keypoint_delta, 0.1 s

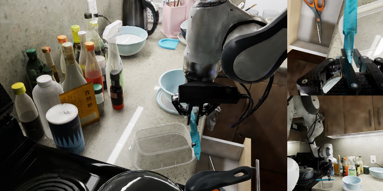R 142 497 526, 1 100 1, -100 1 4, 20. Camera 593, 0 61 79, 100 0 0

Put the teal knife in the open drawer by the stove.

R542488490477500500516499497
